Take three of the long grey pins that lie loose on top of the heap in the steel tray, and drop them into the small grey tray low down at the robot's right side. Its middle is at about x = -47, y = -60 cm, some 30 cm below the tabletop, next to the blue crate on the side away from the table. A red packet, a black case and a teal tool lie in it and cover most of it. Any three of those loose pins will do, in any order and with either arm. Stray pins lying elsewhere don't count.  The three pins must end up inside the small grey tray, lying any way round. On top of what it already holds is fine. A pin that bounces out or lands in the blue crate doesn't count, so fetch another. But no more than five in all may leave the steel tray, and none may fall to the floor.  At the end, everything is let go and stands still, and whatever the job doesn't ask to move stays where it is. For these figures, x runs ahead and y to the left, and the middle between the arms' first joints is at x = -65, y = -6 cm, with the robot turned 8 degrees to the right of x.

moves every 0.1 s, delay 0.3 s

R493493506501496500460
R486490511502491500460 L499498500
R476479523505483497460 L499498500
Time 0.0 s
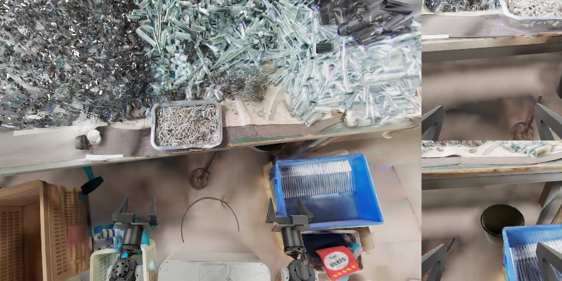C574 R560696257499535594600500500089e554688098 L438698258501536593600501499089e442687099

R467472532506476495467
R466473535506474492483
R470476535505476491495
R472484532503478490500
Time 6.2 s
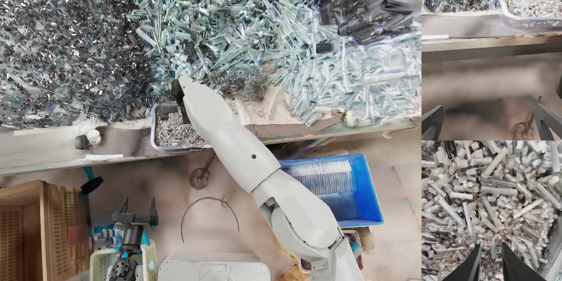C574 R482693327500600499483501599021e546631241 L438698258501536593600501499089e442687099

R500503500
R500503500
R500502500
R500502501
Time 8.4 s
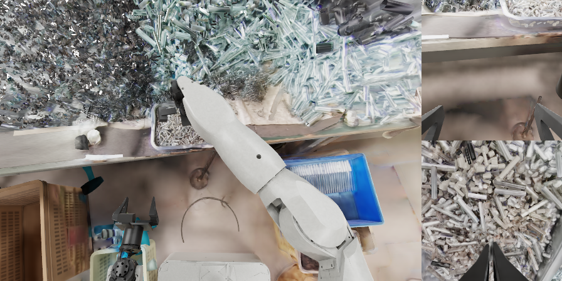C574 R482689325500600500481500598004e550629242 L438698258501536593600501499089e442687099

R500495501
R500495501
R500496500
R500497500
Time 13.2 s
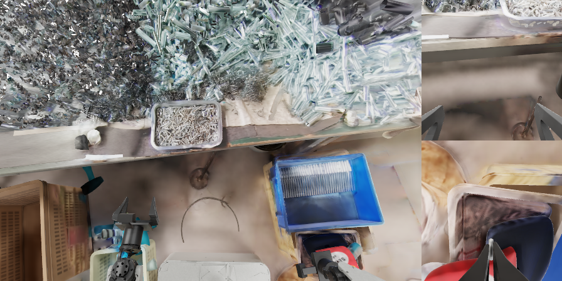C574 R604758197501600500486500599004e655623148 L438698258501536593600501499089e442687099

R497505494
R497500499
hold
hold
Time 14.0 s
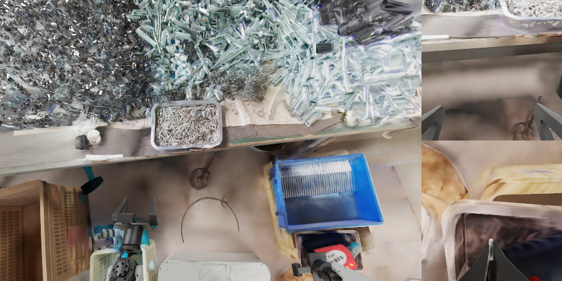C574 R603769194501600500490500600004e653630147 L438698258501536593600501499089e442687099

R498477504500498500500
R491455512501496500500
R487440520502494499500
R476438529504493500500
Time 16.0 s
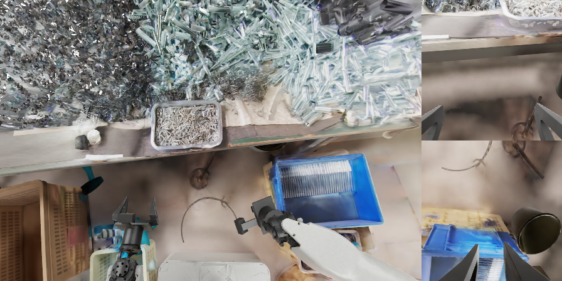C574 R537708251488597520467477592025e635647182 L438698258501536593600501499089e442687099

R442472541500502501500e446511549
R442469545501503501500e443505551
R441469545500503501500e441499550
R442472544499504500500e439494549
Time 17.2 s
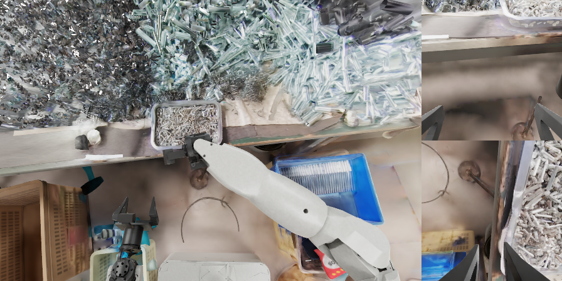C574 R486685296492598516483483597025e579648228 L438698258501536593600501499089e442687099

R475506519492510496500e452482512
R483503511495506498500
R489502505497503499500
R497501502
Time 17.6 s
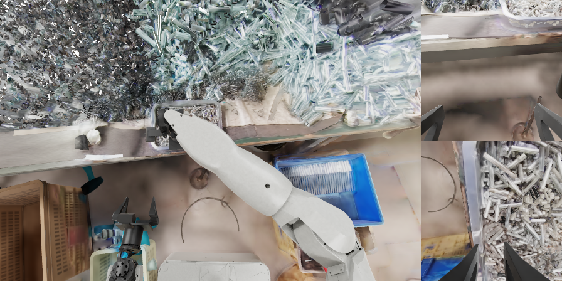C574 R473687306498600505497495600025e559642236 L438698258501536593600501499089e442687099

hold
hold
hold
R499506501
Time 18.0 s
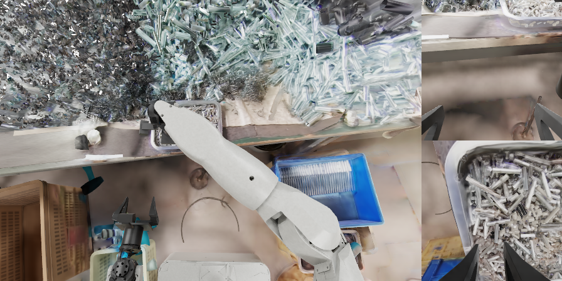C574 R469687309500600501501499600025e551639237 L438698258501536593600501499089e442687099

R499510503
R499510502
R496509499
R497508499e498498501
R497505500e500496502
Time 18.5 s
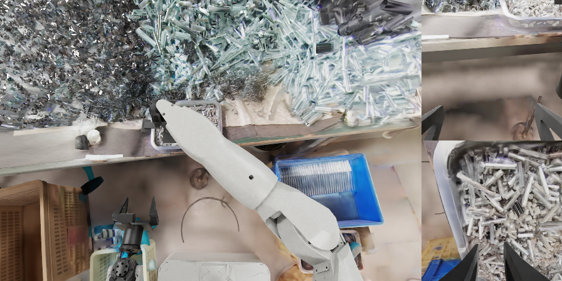C574 R470689310501600501502499600025e551639237 L438698258501536593600501499089e442687099

R500504501
R501502503
R501503503
R500504501
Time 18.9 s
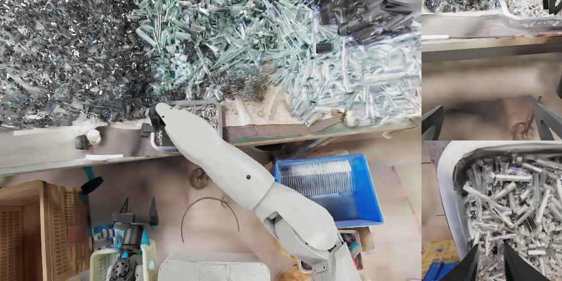C574 R469693308500600499501501600025e550640237 L438698258501536593600501499089e442687099

R500504501
R499504500
R499504500e500497502
R499503500e500496502
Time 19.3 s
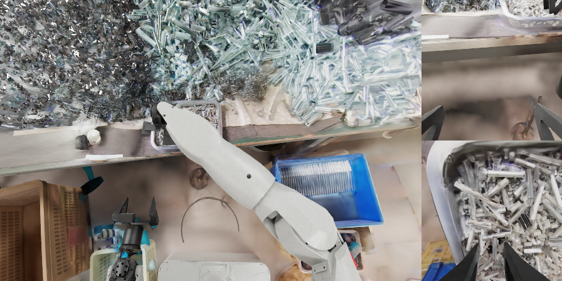C574 R469693310500600500502500600025e550639237 L438698258501536593600501499089e442687099

R500502501
R500503500
R500503500
R500502500
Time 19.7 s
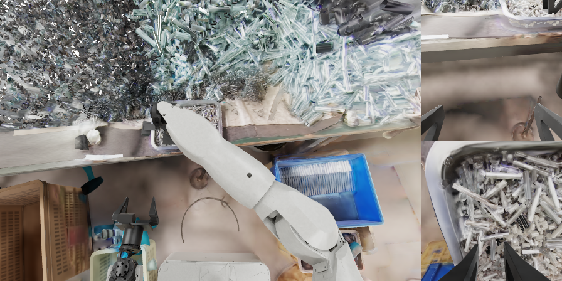C574 R469693310500600500501500600025e550639238 L438698258501536593600501499089e442687099

R501502500
R500502500
R500502500
R500502500
R500502500
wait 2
R500502500500500500475
R500502500500500500475
R501502502501500499488
R501502503
R502496503502500500500
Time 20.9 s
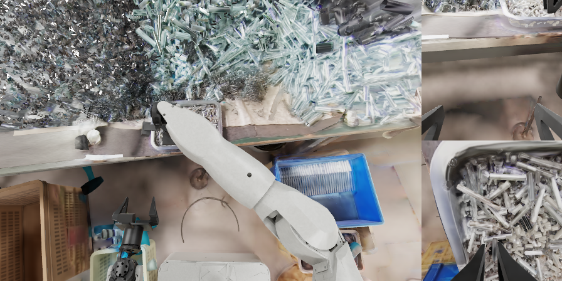C574 R469693309499600499502501600008e550639238 L438698258501536593600501499089e442687099

R502489502
R505480498503500502496
R508472496504501503496
R508479499502501502496
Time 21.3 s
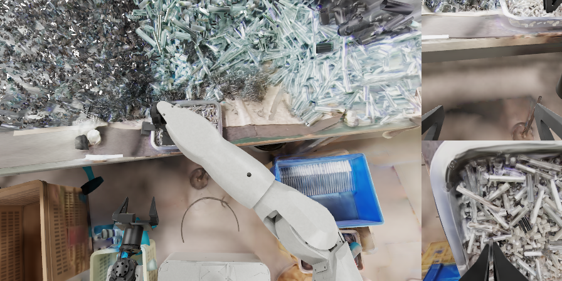C574 R469693309499600500501500600004e551638238 L438698258501536593600501499089e442687099

R507489503e510492504
R503494503
R500494500
R499494500
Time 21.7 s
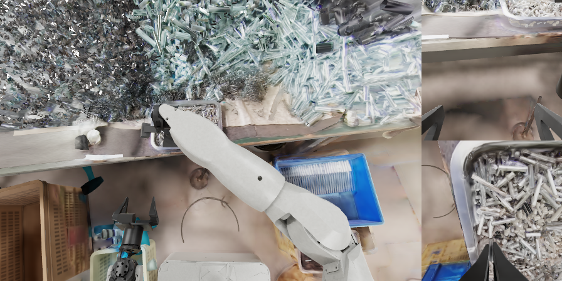C574 R470688308497600504501496600004e556638238 L438698258501536593600501499089e442687099

R499494501
R500496500
R500497500
hold
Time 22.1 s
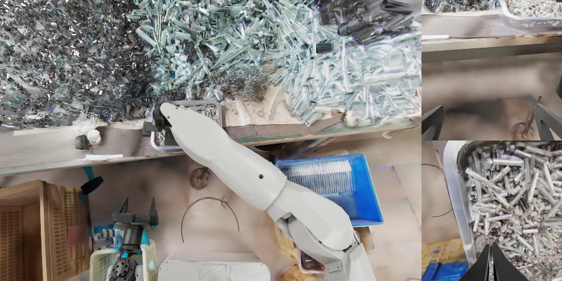C574 R471688308498600504502496600004e557637238 L438698258501536593600501499089e442687099

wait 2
R505499496501498501496
R509499492502496502496
R522500485504494503496
R534505479505492504496
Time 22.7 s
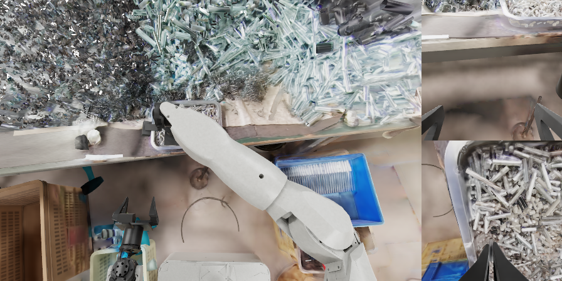C574 R471687308497600504501496600004e558637238 L438698258501536593600501499089e442687099

R543508474505492504496
R544510472504493504496
R543510469504494504496
R542510467504494504496
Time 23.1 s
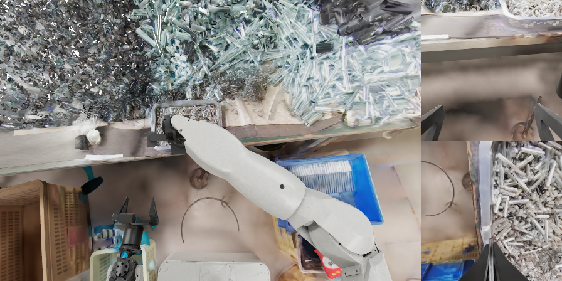C574 R477684301491599510492489599004e571640235 L438698258501536593600501499089e442687099

R544513465504495503496
R546515465503496503496
R548518464502496502496
R549520462502497502496e548516451
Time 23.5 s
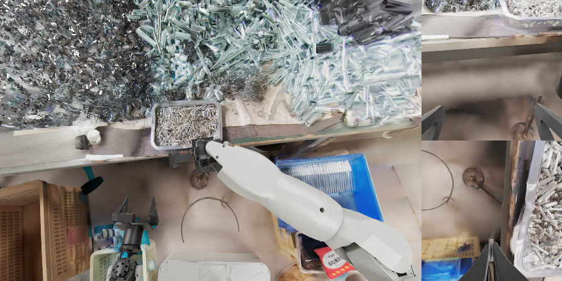C574 R492687289484597516484482597004e593646224 L438698258501536593600501499089e442687099

R549523461e546515447
R551527458501498501496e547511444
R552531453e547505442
R557534453499500498496e547498440
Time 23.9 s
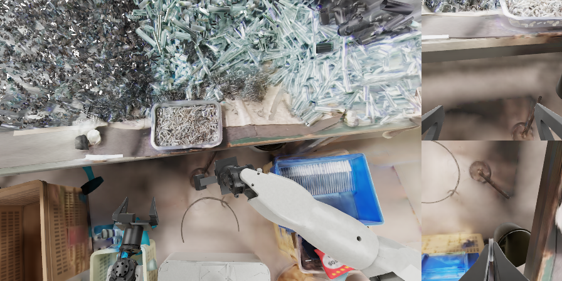C574 R509691276480596519481477595004e612651208 L438698258501536593600501499089e442687099

R558535452499501497496
R557534452498500497496
R557534452497500496496
R558533452497501495496
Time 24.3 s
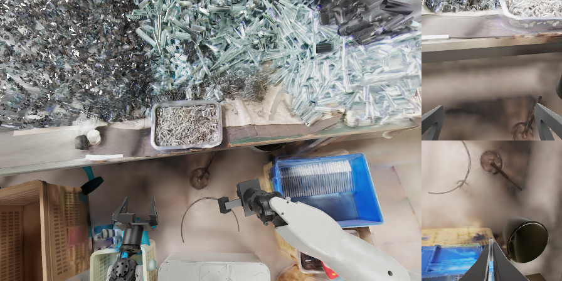C574 R527701260479596520479475595004e627652188 L438698258501536593600501499089e442687099

R558533452496501495496
R557532452495501495496e529471454
R556531453495501494496e525470458
R556532452495501494496e523467462
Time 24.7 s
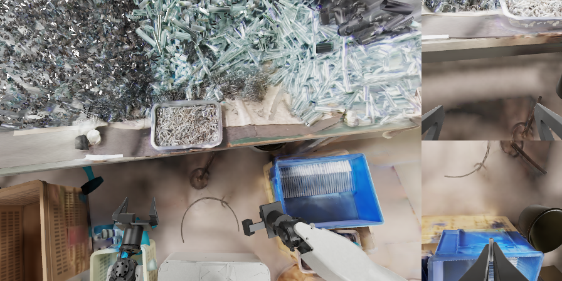C574 R547712243484597519479478595004e641645169 L438698258501536593600501499089e442687099

R557534448494500494496
R558533448493501494496
R555530453494501494496
R554529456494501494496
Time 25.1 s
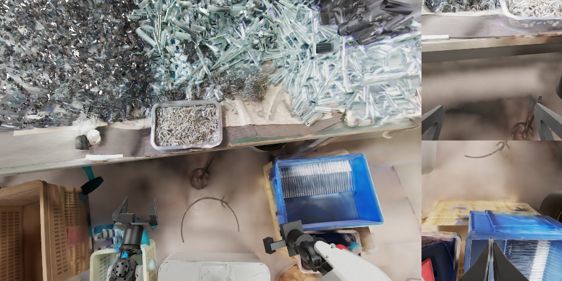C574 R567723227490598514478484596004e650634154 L438698258501536593600501499089e442687099

R551534458494502494496
R548540458494503495496
R539550463495504497496
R532557468496505499496
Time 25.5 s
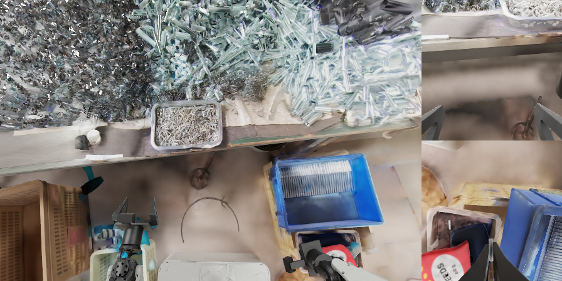C574 R587735209498600507479493597004e655622146 L438698258501536593600501499089e442687099

R519555478497506501496
R508551483498507502496
R501536491500505502496
R497524494500503502496
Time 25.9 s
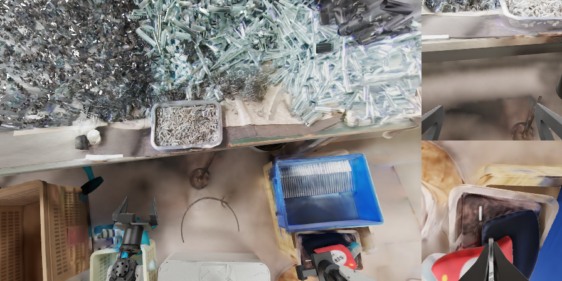C574 R603755196503600501485499599004e655622142 L438698258501536593600501499089e442687099

R497511496
R499504499
hold
hold
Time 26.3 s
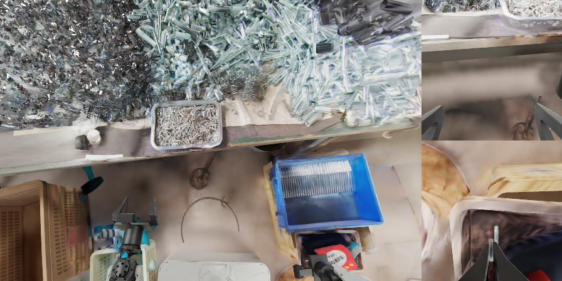C574 R604768193500600500491500600004e652631141 L438698258501536593600501499089e442687099

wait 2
R500500499500500500518
R500499499500500500518
R499488501500498500514
R498477503500497500500
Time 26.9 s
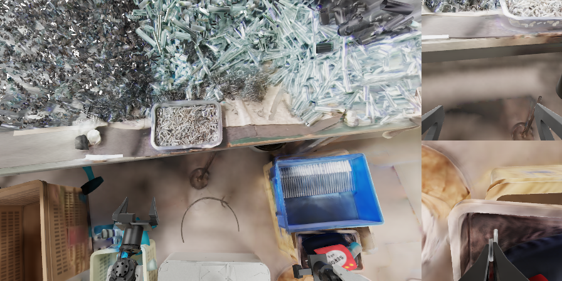C574 R603768193500600500491500600006e652631141 L438698258501536593600501499089e442687099

R492455510500495501500
R485439519501493501500
R475437531504493503500
R469444536506494504500
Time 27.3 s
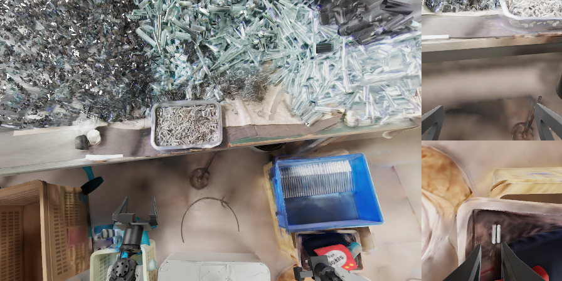C574 R602763192499600499489501599020e654627141 L438698258501536593600501499089e442687099

R458456537505495505500
R451465539504496506500
R444470542505496507500
R442472544506495507500
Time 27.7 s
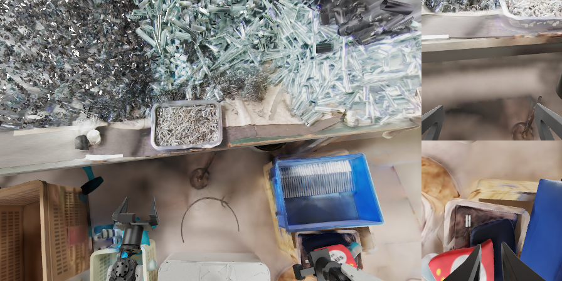C574 R592740204494600503480496598020e656618144 L438698258501536593600501499089e442687099

R443471545505495507500
R443471545505495507500
R442470546506495507500e476544524
R442470545505495506500e472545527
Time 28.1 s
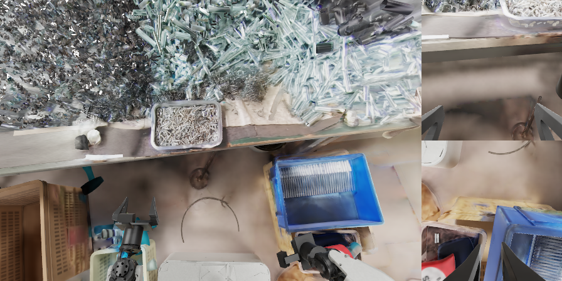C574 R573728219486599507475489596020e653628150 L438698258501536593600501499089e442687099

R441472542504495506500
R438472540503494506500
R443470546504495504500
R463478532503497503500
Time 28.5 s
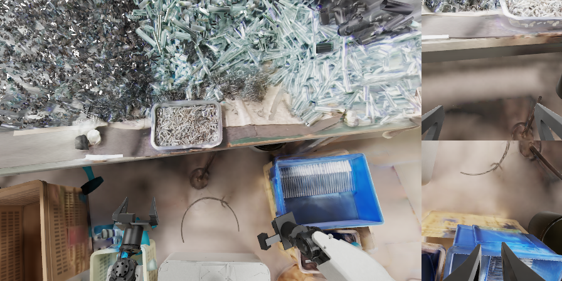C574 R552716236477597512469481593020e645643160 L438698258501536593600501499089e442687099

R463478532504497503500
R461479532502497501500
R468483525
R459476530503497502500
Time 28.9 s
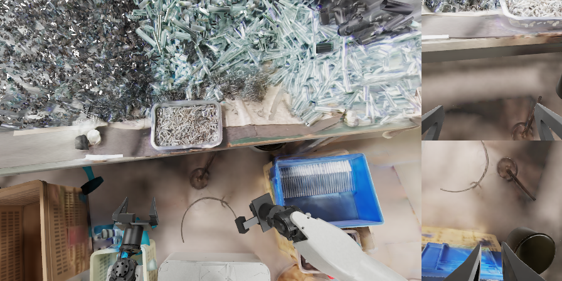C574 R534707250471595514465476590020e633654175 L438698258501536593600501499089e442687099

R459476533502496500500
R452473542502497499500
R461476528502498501500
R463477526502498500500e465503532
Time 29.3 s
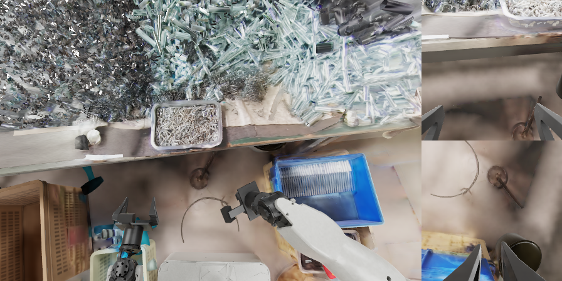C574 R522701260471595513461476589020e623658186 L438698258501536593600501499089e442687099

R463482530500498498500e459499537
R452481539500499497500
R442473539501498498500
R445475537500499497500
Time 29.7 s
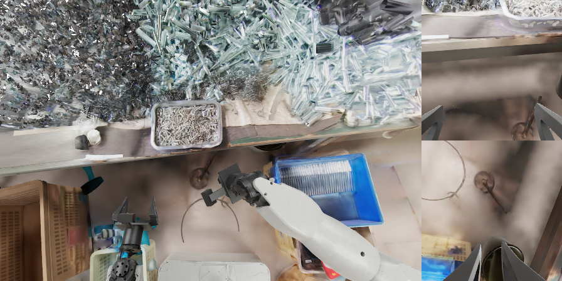C574 R508694272471595513458475587020e609659202 L438698258501536593600501499089e442687099

R449480537500500495500
R452485535499502494500e446473541
R452486532498503494500e446470538
R454486532498504494500
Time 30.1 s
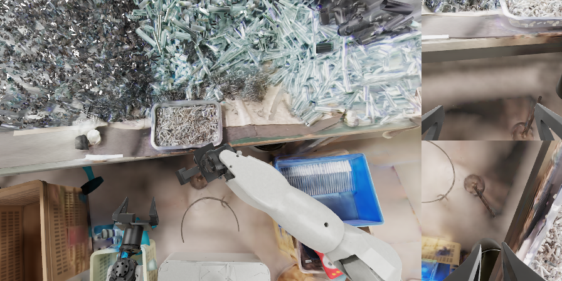C574 R490687287476596512456478587020e589656218 L438698258501536593600501499089e442687099

R455486532498505494500
R457492527497506494500
R459497525497506493500e441469520
R464501523496508494500e443469515
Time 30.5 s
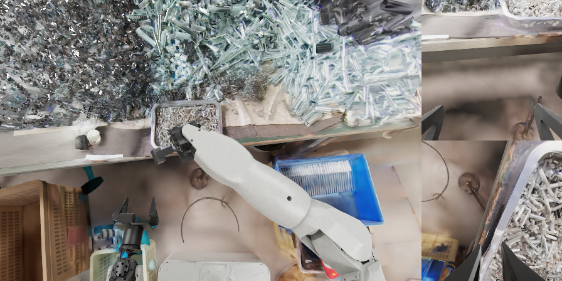C574 R474685300485598509459485590020e569647231 L438698258501536593600501499089e442687099

R469500524496510494500
R476499521497510495500
R481502514497509496500
R486502507498506497500
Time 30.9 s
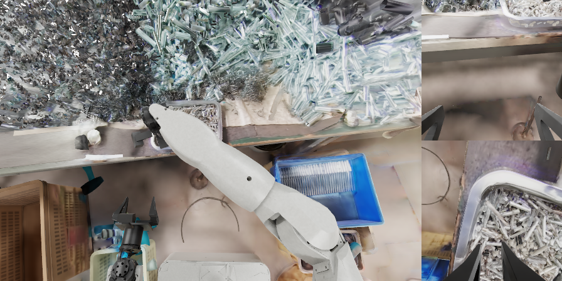C574 R461687309494600504467495594020e548638238 L438698258501536593600501499089e442687099

R491502503499503498500e483487502
R495500501e493490503
R500494504
R502494505
